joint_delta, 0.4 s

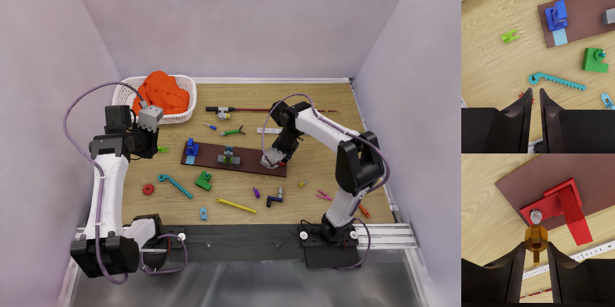R joints 26 103 78 -68 -6 -118, 301 -168 83, -11 8 -99, 59 81 0, 26. L joints 6 60 64 -57 18 23, 250 293 211, 59 -25 -77, -40 -92 0, 10. Camera -183 49 938, 49 -1 -87, -1 -100 1

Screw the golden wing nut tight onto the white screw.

R506505481517506492474 L500500500500500500501
